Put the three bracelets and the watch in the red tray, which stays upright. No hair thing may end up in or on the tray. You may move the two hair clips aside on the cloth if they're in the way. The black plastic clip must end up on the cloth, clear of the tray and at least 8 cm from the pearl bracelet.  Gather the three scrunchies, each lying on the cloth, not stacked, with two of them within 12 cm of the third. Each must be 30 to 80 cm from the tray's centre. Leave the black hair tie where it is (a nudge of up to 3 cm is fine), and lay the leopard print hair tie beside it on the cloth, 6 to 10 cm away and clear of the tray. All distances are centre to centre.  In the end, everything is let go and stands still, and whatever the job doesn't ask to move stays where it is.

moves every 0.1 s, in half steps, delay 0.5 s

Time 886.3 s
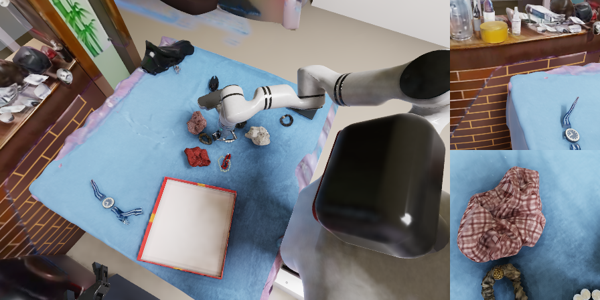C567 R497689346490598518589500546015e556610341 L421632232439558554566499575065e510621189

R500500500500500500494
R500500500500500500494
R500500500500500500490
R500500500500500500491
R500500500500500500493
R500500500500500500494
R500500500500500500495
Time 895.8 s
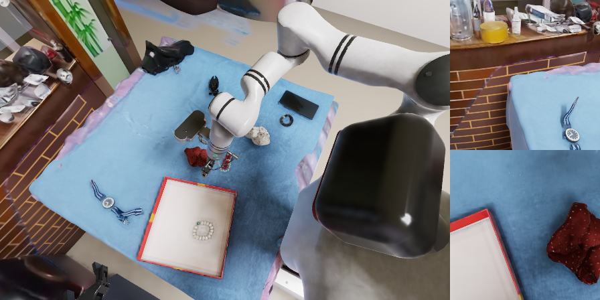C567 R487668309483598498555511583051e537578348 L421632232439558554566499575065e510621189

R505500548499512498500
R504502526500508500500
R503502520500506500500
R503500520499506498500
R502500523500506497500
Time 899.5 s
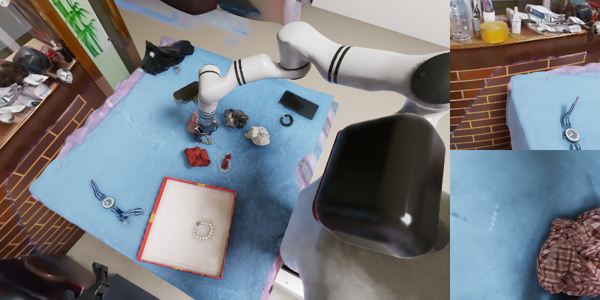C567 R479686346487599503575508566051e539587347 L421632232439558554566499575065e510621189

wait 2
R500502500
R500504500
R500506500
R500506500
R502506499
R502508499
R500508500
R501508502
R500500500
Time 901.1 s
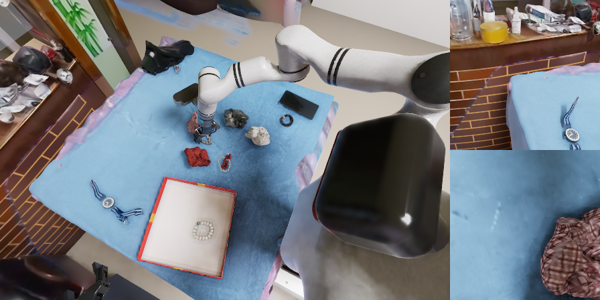C567 R478688346487599503575508566051e539588346 L421632232439558554566499575065e510621189

R500502500500500500488
R500500500500500500488
R499500498500500500488
R500500500500500500488
R500500500500500500488
R500500500500500500488
R500500500500500500494
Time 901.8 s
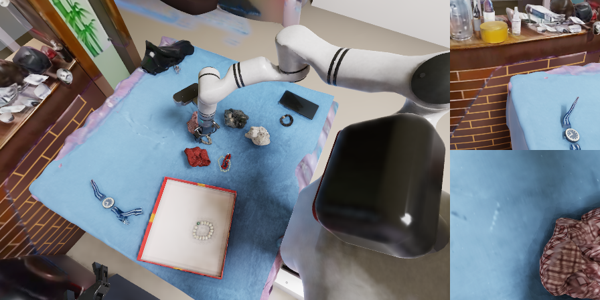C567 R478688346487599503575508566042e539588346 L421632232439558554566499575065e510621189

R500474500500500500494
R500450500500500500494
R499418506500500500504
R499400508
R526410523501496502500
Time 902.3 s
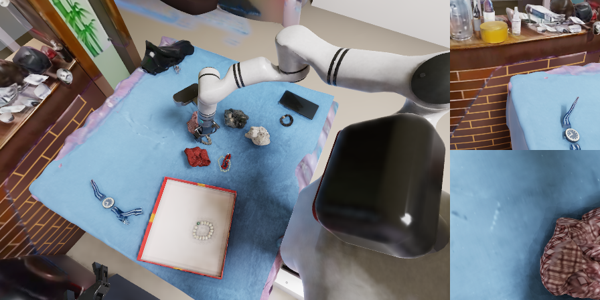C567 R478688346487599503575508566035e539587346 L421632232439558554566499575065e510621189

R559430536503490500500
R576466546503490498500
R569490544502492499500
R567502538499490498500
R567500538499490498500
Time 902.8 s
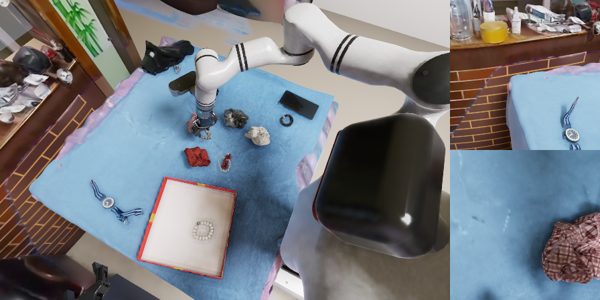C567 R479672345487599502574509567035e541580352 L421632232439558554566499575065e510621189

R567498538502492499500e566502526
R566500536502492499500e565502522
R570502535500490497500
R569500537500490497500
R566500536502492499500
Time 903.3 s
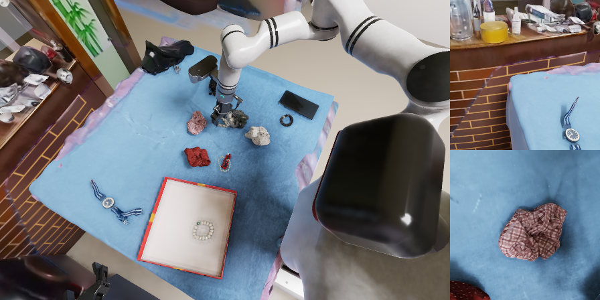C567 R497666353488599501566508575035e557574364 L421632232439558554566499575065e510621189

R568500535500492500500
R568500535500490500500
R569500537502492499500
R569500534500492497500
R569500534500490497500
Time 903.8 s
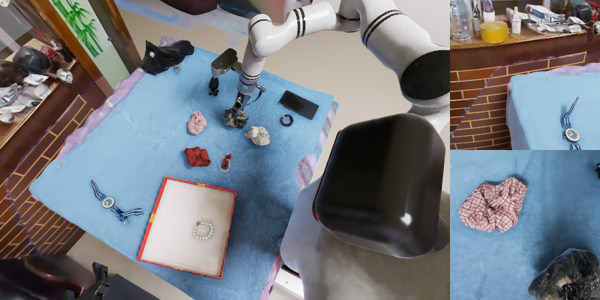C567 R513666361489599500558507581035e573572369 L421632232439558554566499575065e510621189

R568500535502492499500
R562518531502492499500
R557536528500492497500e542518489
R548538522499494498500e535524490
R527546510
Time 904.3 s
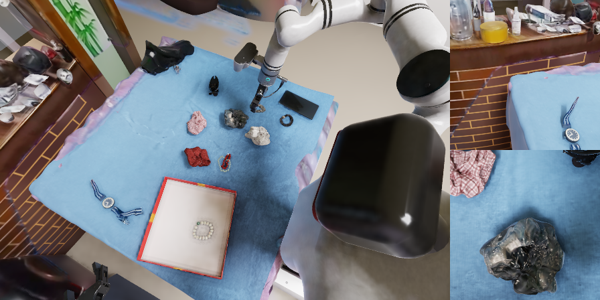C567 R529666368490599498550506586035e587569370 L421632232439558554566499575065e510621189

R508548504
R499544498
R502536499
R502528499
R500522500
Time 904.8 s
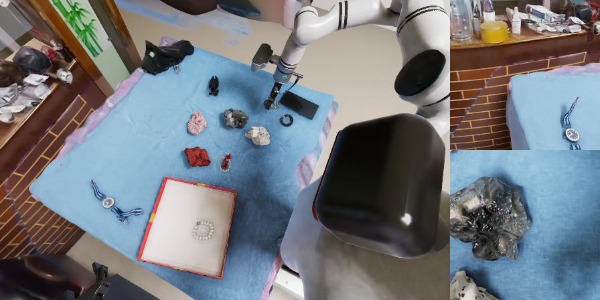C567 R544672375492600498542505591035e598569368 L421632232439558554566499575065e510621189

R500518500
R500516500
R498514501
R501514502
R500514500
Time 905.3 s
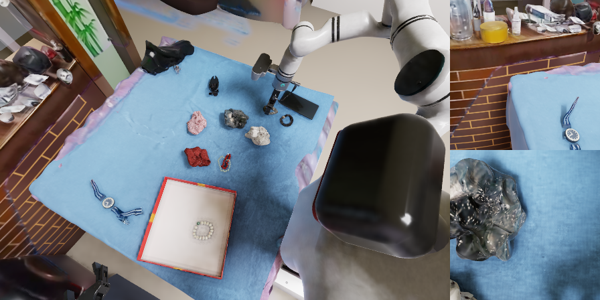C567 R545682376491600498542506590035e598576367 L421632232439558554566499575065e510621189

R498510501
R500504500500500500516
R500500503500500500516
R500500503500500500511
hold
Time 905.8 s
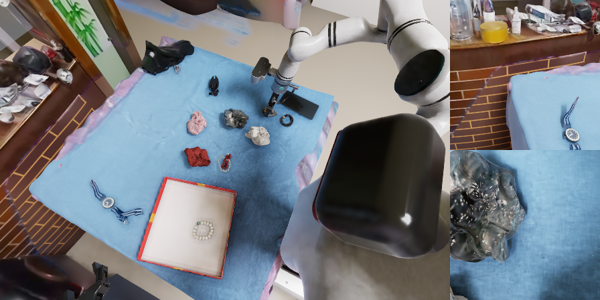C567 R545686376491600498542506590035e597579367 L421632232439558554566499575065e510621189

hold
hold
hold
hold
hold
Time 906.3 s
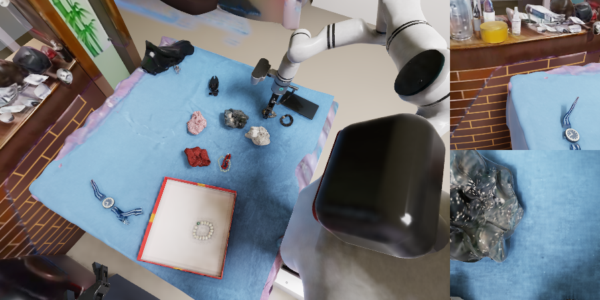C567 R545687376492600497543506590049e597579367 L421632232439558554566499575065e510621189

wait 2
R502460499
R503420500
R505402486503496498515
R510404463504492495515
R509438444502488493509
R506470441504488492500
R506484434501486492500
R501488457502488496500e490508503
R505490456502490496500e491512501
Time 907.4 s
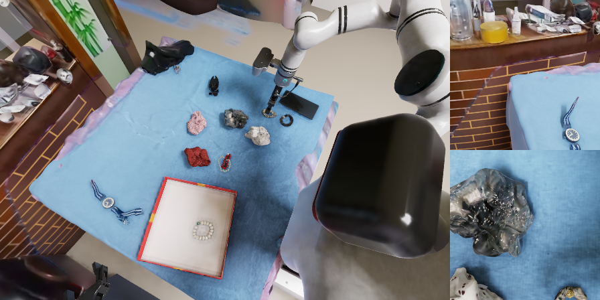C567 R545672372492600497541506591058e599571368 L421632232439558554566499575065e510621189

R513492443501492494500
R512492439501490494500
R510492453502490496500
R504496475500492497500
R506498481
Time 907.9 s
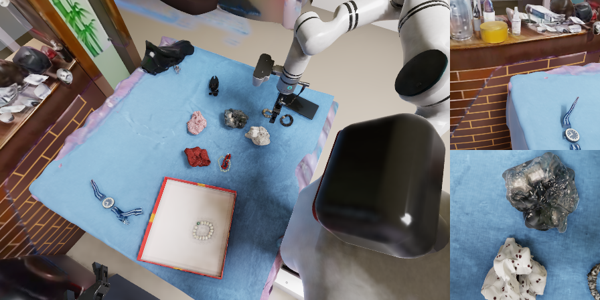C567 R545664358497600499532502595063e596566369 L421632232439558554566499575065e510621189

R508496477500496497500
R508496474
R504496482
R507498485500496497500
R505498486
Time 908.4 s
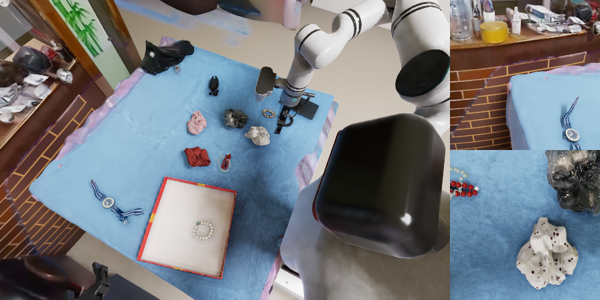C567 R548663346501600499526501597063e592568370 L421632232439558554566499575065e510621189

R504498485
R505498486
R506500488500498500500
R504500495
hold
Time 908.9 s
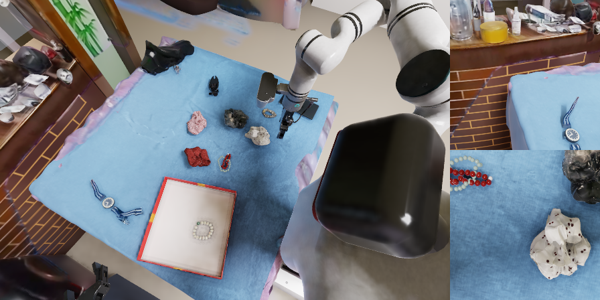C567 R549662341503600499523500597063e590568370 L421632232439558554566499575065e510621189

hold
hold
R484514505
R465526506
R449536505
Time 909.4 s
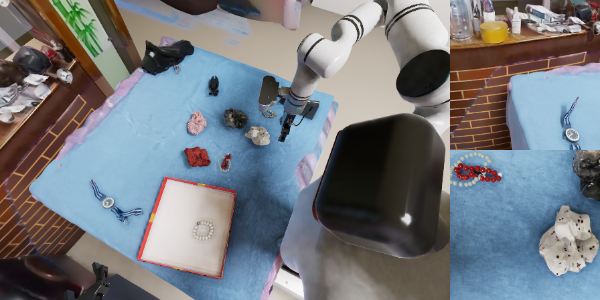C567 R550661339503600499522500598063e588569370 L421632232439558554566499575065e510621189

R448542506500500500500
R456534505
R470536500
R482538499
R489536498
R492528499499502498500
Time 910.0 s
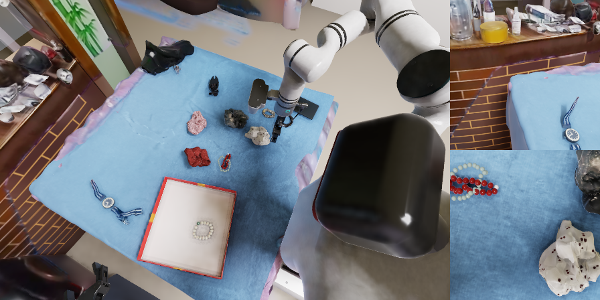C567 R543667341503600500522500597063e583574370 L421632232439558554566499575065e510621189

R494522499
R496518498
R498516497
R499516498
R502516499
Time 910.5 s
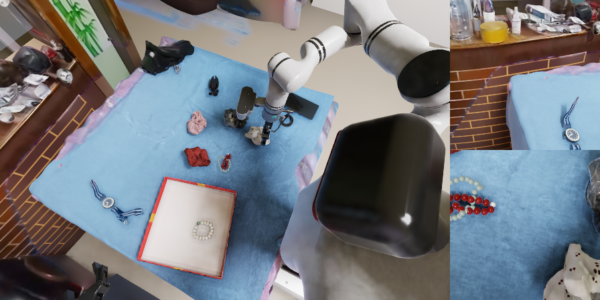C567 R537676342503600500523500597063e578581368 L421632232439558554566499575065e510621189

R502516499
R502512499
R500506500
Re505510496
Re506510498
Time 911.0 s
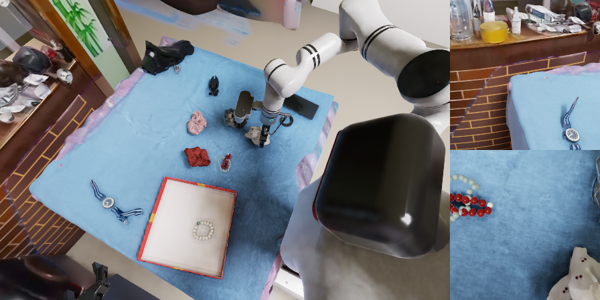C567 R536680341504600499523500597063e577584367 L421632232439558554566499575065e510621189

hold
hold
hold
hold
hold
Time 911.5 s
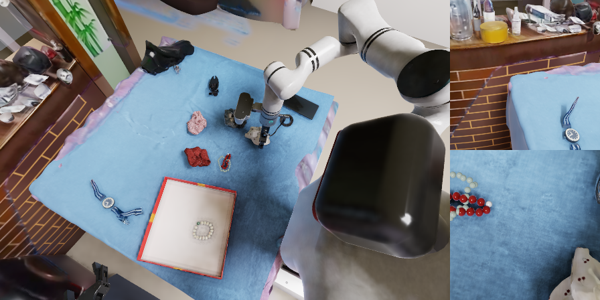C567 R536682341504600499523500597063e577586366 L421632232439558554566499575065e510621189

R500500500501500502494
R500500500500500500494
R500500497500500500488
R500500500500500500488
R499500498500498500488
R500500500500500500488
R500500500500500500488
R500500500500500500488
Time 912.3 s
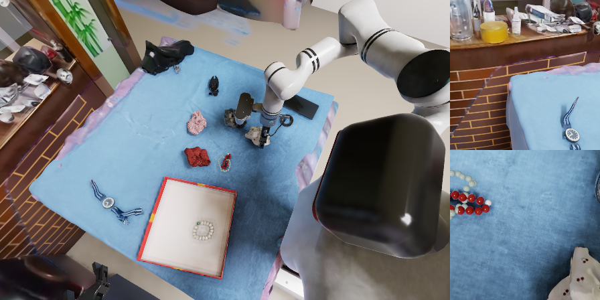C567 R536682341504600499523500597057e578586366 L421632232439558554566499575065e510621189

R500500500500500500494
R500500500500500500494
R500500500500500500494
R500500500500500500504
hold
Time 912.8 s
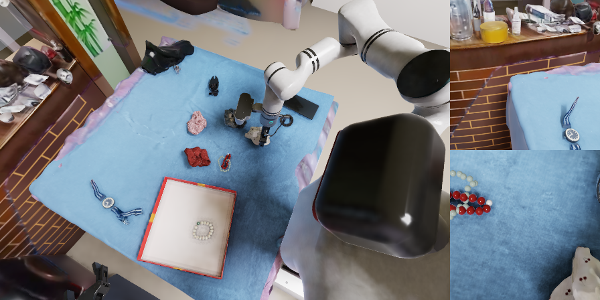C567 R536682341504600499523500597044e578586366 L421632232439558554566499575065e510621189

hold
R500474500
R500448500
R496418505
R499402506
R470416507501490502500
R449438508503480500500
R431468503501476502500
